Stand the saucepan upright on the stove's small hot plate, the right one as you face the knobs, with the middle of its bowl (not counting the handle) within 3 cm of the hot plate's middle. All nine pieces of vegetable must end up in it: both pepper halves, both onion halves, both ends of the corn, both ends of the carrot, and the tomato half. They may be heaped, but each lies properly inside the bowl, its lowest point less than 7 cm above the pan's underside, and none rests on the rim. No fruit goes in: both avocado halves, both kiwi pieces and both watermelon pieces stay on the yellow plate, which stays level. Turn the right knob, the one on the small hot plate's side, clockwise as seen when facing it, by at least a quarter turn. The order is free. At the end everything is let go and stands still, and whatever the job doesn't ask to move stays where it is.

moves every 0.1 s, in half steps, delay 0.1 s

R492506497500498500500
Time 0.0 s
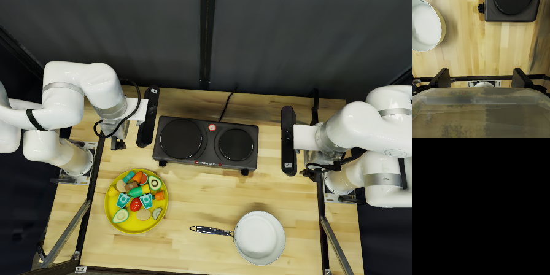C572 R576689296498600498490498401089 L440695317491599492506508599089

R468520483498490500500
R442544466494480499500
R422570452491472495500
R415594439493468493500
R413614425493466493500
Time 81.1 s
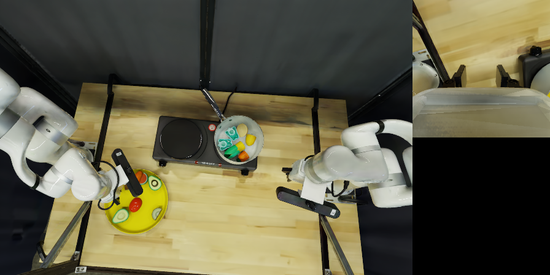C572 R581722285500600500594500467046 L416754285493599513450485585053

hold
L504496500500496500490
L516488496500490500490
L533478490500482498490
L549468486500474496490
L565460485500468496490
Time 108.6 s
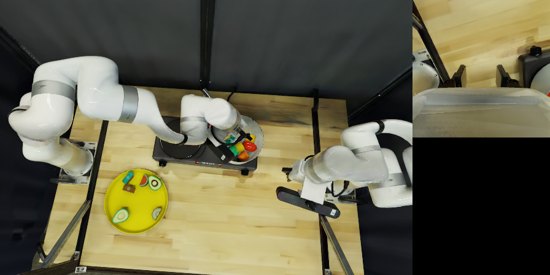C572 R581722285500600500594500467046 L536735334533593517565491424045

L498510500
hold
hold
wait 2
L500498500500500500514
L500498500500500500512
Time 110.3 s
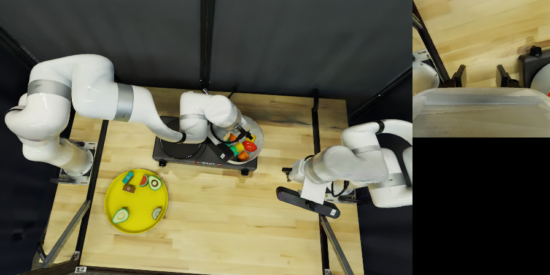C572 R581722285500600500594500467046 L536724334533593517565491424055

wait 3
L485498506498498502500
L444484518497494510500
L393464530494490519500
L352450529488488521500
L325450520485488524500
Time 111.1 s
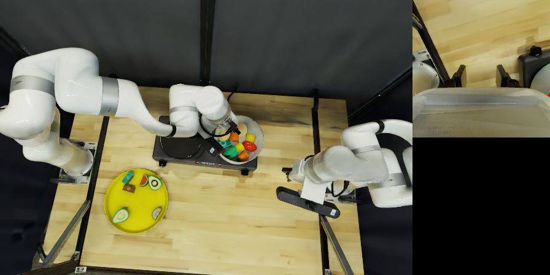C572 R581722285500600500594500467046 L515720339519597513570496429055

L318458507483490524500
L332466493484492522500
L366476487486494516500
L418484489491496507500
L467494496
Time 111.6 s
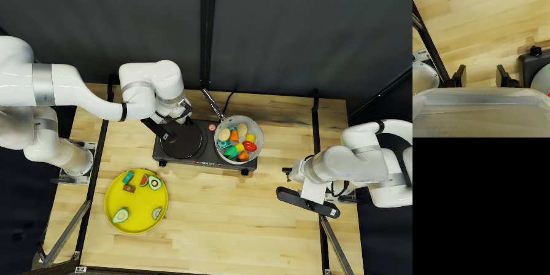C572 R581722285500600500594500467046 L476713337500600500575500434055

L494498499
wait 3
R498498500
R496494500502498496500
R490490503503496494500
R484488504503496490500
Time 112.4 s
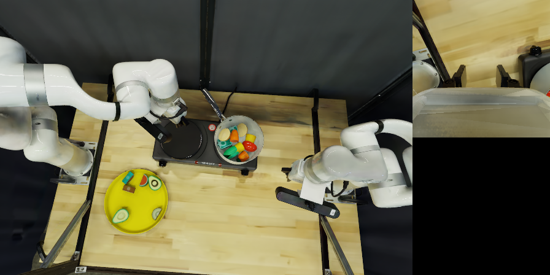C572 R580721286502600501595498468046 L476712337500600500575500434055

R480486502503494488500
R472484503502494486500
R466484504504494481500
R458488507506492479500
R452492505503492477500
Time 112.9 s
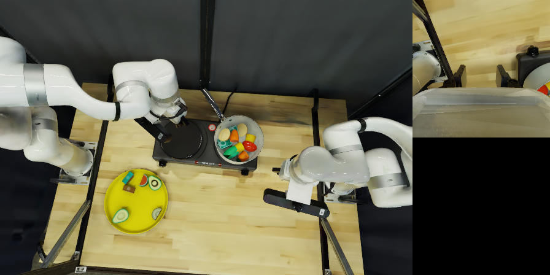C572 R572717287519598505595483475046 L476712337500600500575500434055

R448498506503492475500
R442506507503492475500
R438516507503492473500
R436526507503492472500
R434536507503490472500
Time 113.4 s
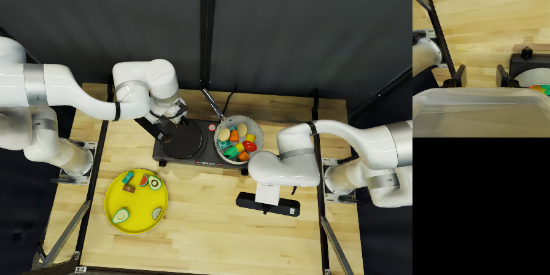C572 R559718288538592509591464481046 L476712337500600500575500434055

R439546509503490472500
R443554509503492472500
R447562510501494474500
R451568510501494474500
R461572510501494474500
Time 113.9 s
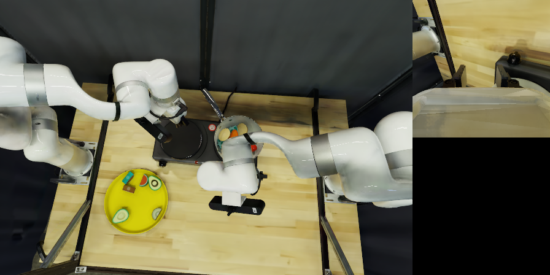C572 R545731291559579515581442488046 L476712337500600500575500434055

R467576510499494476500
R475574511500494478500
R481570510500496480500
R487564508500496482500
R491556507500496484500
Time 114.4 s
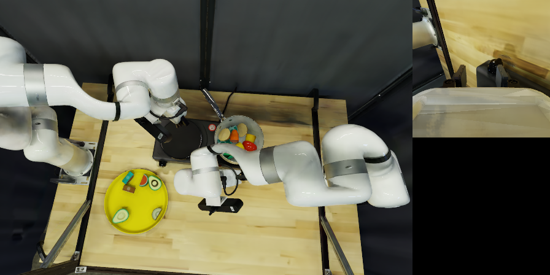C572 R539748293572567518569428492046 L476712337500600500575500434055

R495546507501498488500
R496534504499498492500
R498518502
R500508502
hold
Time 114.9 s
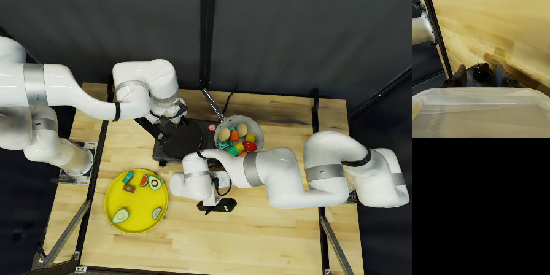C572 R538755294576562519564424493046 L476712337500600500575500434055

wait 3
R504504502
R510508503
R510508503
R510506503
R508506503
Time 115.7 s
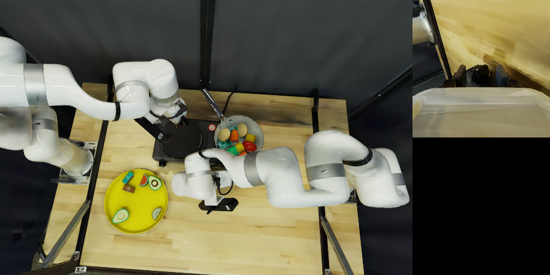C572 R540757295576562519564423493046 L476712337500600500575500434055

R508504503
R508504501
R504502502
R504502502
R504502502
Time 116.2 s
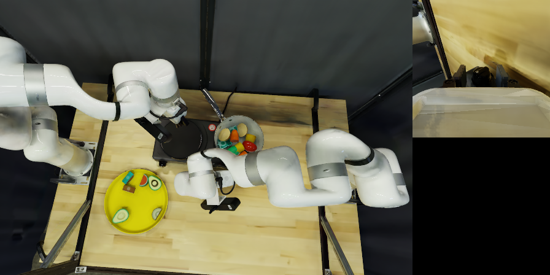C572 R542758295576562519564423493046 L476712337500600500575500434055

R506502501
R504502502
R504502502
R504502502
R504502502
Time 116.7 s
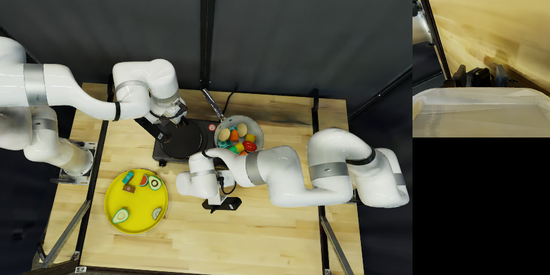C572 R543759296576562519564423493046 L476712337500600500575500434055

hold
R502502500
R502502500
R504502502
hold
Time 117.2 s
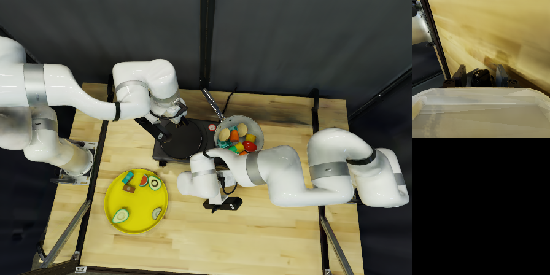C572 R544760296576562519564423493046 L476712337500600500575500434055

R504502502
hold
R502500500502500500494
R502500500502500500494
R502502500500500500488
